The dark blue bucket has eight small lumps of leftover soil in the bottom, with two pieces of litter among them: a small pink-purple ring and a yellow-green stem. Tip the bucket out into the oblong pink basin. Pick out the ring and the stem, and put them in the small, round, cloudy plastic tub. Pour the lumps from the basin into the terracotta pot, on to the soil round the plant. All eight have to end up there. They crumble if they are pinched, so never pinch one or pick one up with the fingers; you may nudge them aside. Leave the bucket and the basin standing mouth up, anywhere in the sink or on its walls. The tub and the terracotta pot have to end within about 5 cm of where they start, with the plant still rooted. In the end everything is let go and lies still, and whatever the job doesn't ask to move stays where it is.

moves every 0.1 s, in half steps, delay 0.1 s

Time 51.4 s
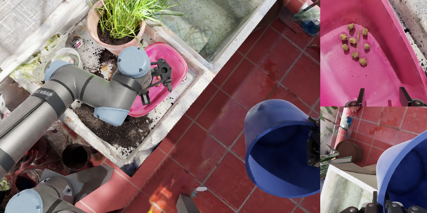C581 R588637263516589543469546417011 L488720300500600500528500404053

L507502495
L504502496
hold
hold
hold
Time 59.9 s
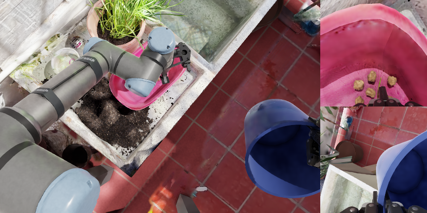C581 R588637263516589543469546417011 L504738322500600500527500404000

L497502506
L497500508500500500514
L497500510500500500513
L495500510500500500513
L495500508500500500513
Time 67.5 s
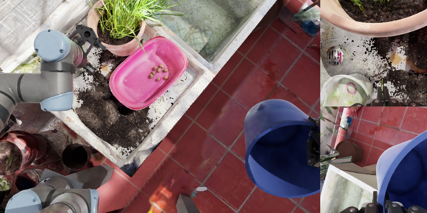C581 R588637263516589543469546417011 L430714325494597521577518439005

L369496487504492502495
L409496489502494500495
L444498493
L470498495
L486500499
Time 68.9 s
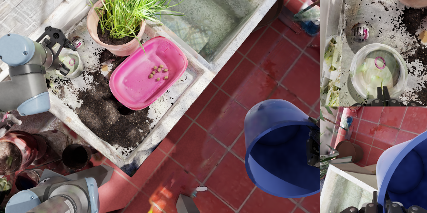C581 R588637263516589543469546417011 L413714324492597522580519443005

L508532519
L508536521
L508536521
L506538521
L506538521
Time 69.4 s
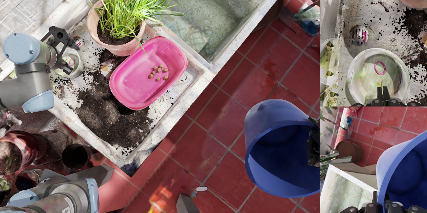C581 R588637263516589543469546417011 L414718326493597522580519443005

L504538520
L504540520
L502540518
L502540516
L500540516
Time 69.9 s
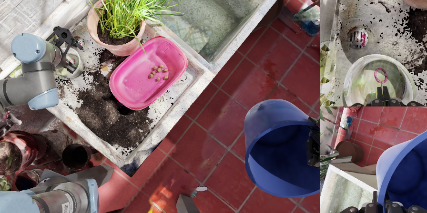C581 R588637263516589543469546417011 L415724329493597522580519443005

L501542514
L501532510500500502514
L501524508500500502513
L502514504500500502513
L502508502500500500513
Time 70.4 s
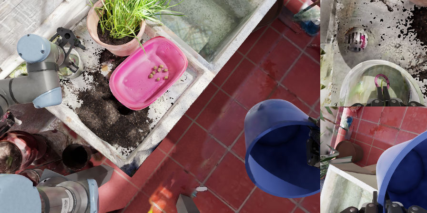C581 R588637263516589543469546417011 L415729331492597522579520443008

L502492498500500500510
L503480494
L503468492
L503460490
L501454488
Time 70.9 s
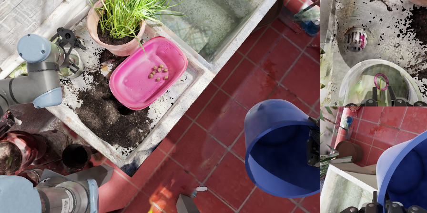C581 R588637263516589543469546417011 L415728331492597522579520443018

L501454488
L499454486502500500518
L498454484502500500518
L496454482502500500518
L494456481500500500518
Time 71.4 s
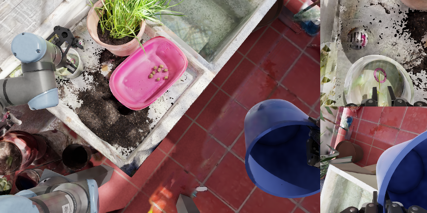C581 R588637263516589543469546417011 L415721329492597523579520443022

L492456479500500500511
L492458477
L494466483
L495476489
L497486494
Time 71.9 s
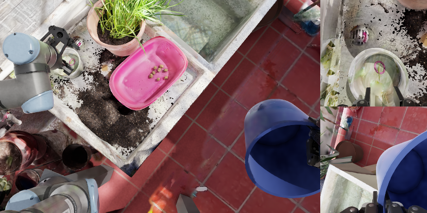C581 R588637263516589543469546417011 L414715326492597523579520443036

L498492498
L498496500
hold
hold
hold
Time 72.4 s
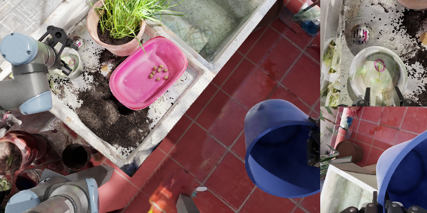C581 R588637263516589543469546417011 L414714325492597523579520443037

hold
L512500501502502500500
L546504502504506500500
L598508503510512501500
L659514495516518502500
L719520481524524500500
L767520459528530497500
L719516459524524496500
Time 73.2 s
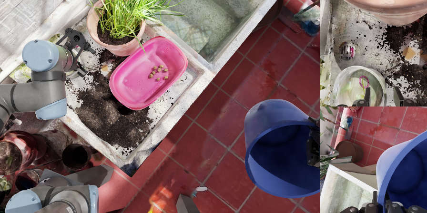C581 R588637263516589543469546417011 L435715325494595531574525438037

L739514435527528493500
L752512408527530489500
L701510419521524490500
L715508392523526486500
L711506374522526484500
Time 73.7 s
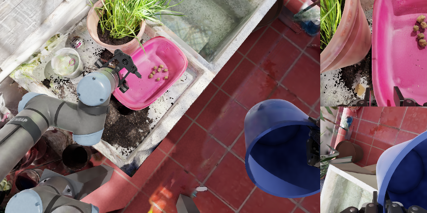C581 R588637263516589543469546417011 L470716315503590544566531432037

L709506357522528482500
L686504359518526482500
L642502381514520483500
L592502416509514489500
L551502449505508492500
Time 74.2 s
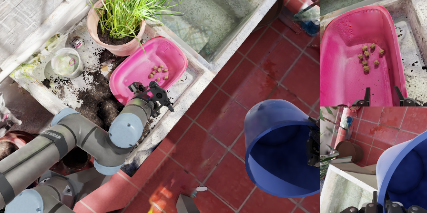C581 R588637263516589543469546417011 L497717296517584551560532427037

L525504472
L511504485
L505504492
L503504494
L500504496
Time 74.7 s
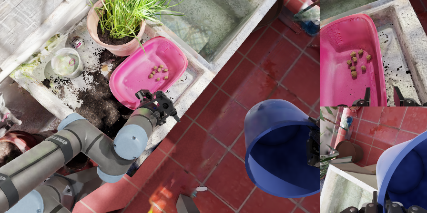C581 R588637263516589543469546417011 L500717293520583552559532426037

hold
hold
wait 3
L501508508
L505518515
L506526519
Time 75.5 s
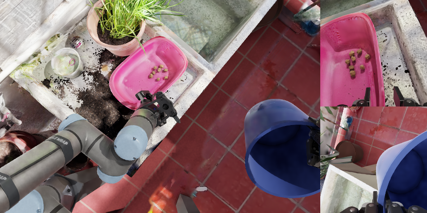C581 R588637263516589543469546417011 L501718293520583552559532426037

L508530523
L510534525
L510536525
L509536527
L509536527
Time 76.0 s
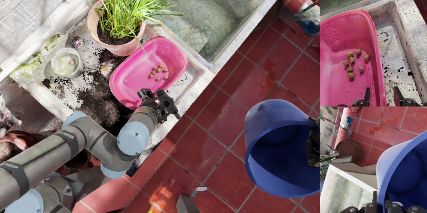C581 R588637263516589543469546417011 L502723296519583552559532426037

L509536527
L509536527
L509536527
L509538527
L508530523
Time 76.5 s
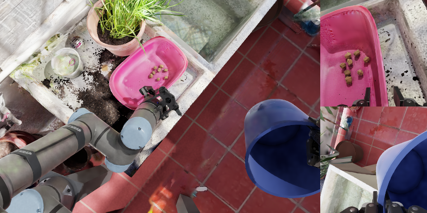C581 R588637263516589543469546417011 L503729300519583552559532426037

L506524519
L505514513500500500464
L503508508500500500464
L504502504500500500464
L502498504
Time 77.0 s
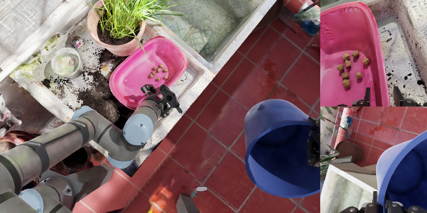C581 R588637263516589543469546417011 L503732301519583552559532426032

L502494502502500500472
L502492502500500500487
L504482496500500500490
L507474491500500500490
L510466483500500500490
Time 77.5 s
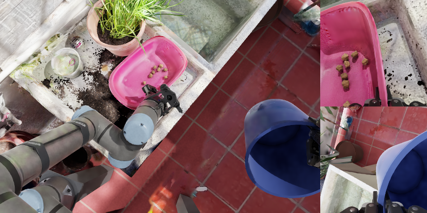C581 R588637263516589543469546417011 L504731302519584552559532426010

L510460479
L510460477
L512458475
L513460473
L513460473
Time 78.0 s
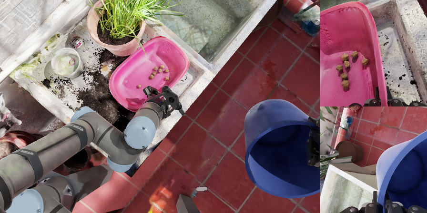C581 R588637263516589543469546417011 L505726299519584551559532426010

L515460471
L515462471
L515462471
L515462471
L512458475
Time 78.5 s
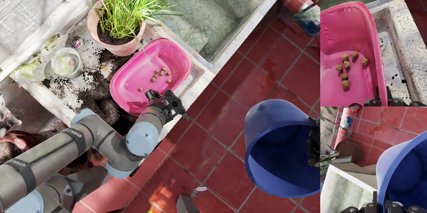C581 R588637263516589543469546417011 L507721294519584551559532426010

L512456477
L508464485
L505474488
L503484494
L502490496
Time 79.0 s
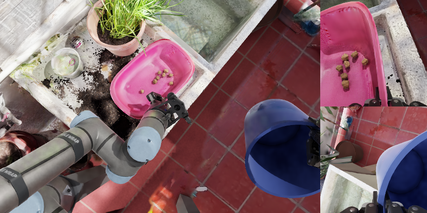C581 R588637263516589543469546417011 L508716291519584551559532426010

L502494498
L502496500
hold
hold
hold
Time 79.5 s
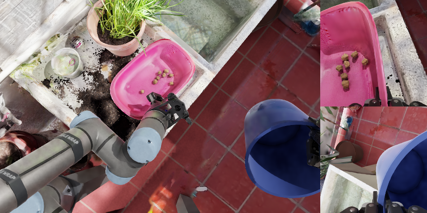C581 R588637263516589543469546417011 L509715291519583552559532426010

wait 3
L498500500
L496496500500502502490
L492492501497502506490
L486484501493504509490
L480476500491506513490
L472468499488510517490
L466460495484512519490
L459452490482514520490
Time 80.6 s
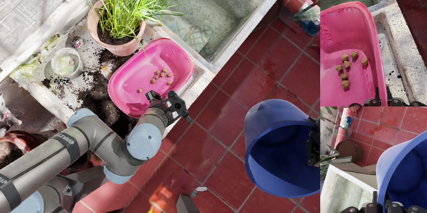C581 R588637263516589543469546417011 L506712291515587548555533423010

L449444483478516522490
L442436476476518524490
L433428467474518524490
L426420457471520525490
L419414446470520523490
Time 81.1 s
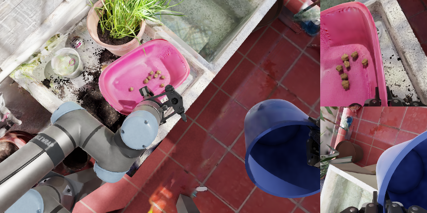C581 R588637263516589543469546417011 L499704288509592537545529416010

L414408433468520523490
L409404423468522523490
L404402410466522521490
L403400402466522519490
L402402392466520517490
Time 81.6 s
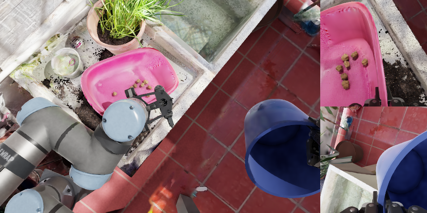C581 R588637263516589543469546417011 L484688277500598519531518407010

L402402386466520515490
L405406382467518513490
L411410381467518511490
L417418382469516509490
L424426388473514505490
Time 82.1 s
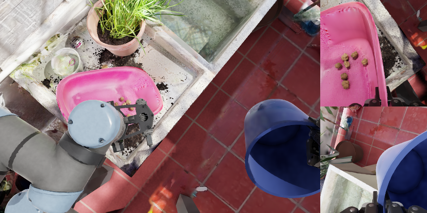C581 R588637263516589543469546417011 L472675262494600504521505402010

L434434397476512504490
L444444410480510504490
L455456425484508502490
L469468445488506503490
L479480464492504501490
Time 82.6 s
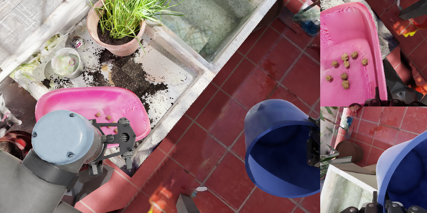C581 R588637263516589543469546417011 L462666247491599492515494401010

L488490479
L495494489
L496498496
hold
hold
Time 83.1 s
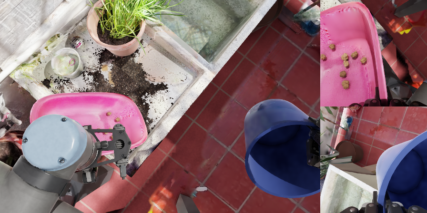C581 R588637263516589543469546417011 L460664244491599490514491401010

hold
hold
hold
hold
hold
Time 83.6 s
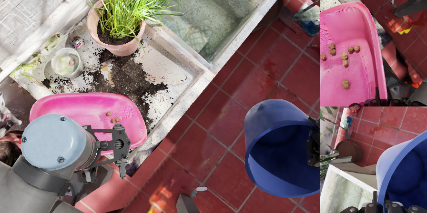C581 R588637263516589543469546417011 L460664244491599490514491401010

hold
hold
hold
hold
hold
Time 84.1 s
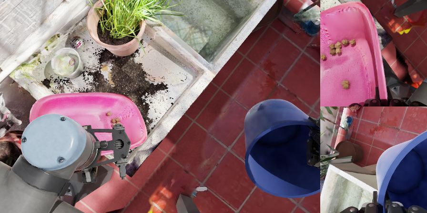C581 R588637263516589543469546417011 L460664244491599490514491401010

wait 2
L499494512500502502490
L492478543501508508490
L481456593500518516490
L465434651497530528490
L451416712494542538490
L434406765489552547490
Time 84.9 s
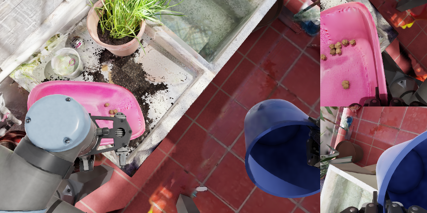C581 R588637263516589543469546417011 L458659253484598491508492401010

L445426718490542539490
L434430743486546543490
L423438762479548546490
L436454711482538536490
L425458732478542540490
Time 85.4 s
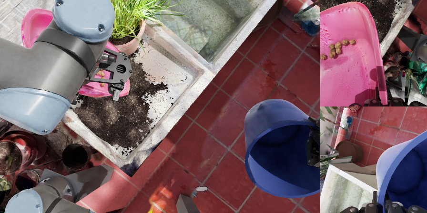C581 R588637263516589543469546417011 L449647290461592492486486402010

L419468735474542540490
L413476737470544541490
L415486717470540537490
L431494670475530530490
L453498614482520520490
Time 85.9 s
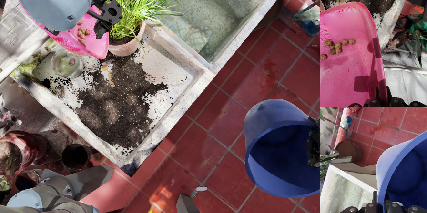C581 R588637263516589543469546417011 L437642324441580492470469410010

L472500566489512511490
L485500535493506505490
L491500515
L495500508
L496500502
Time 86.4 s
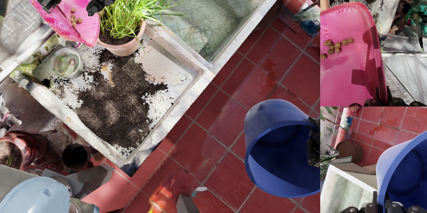C581 R588637263516589543469546417011 L433642335436576491466462414010

hold
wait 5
L512502501499502508490
L524502502500504516490
L534500505500506522490
L541500508499508528490
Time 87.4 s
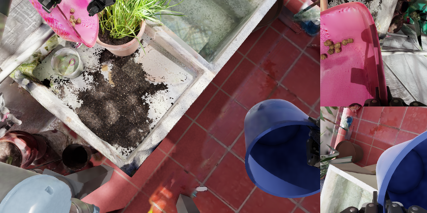C581 R588637263516589543469546417011 L433642335433574491467460415010

L545500508499510530490
L547502509499510530490
L549504509501510530490
L550506507501510530490
L550508507501510530490
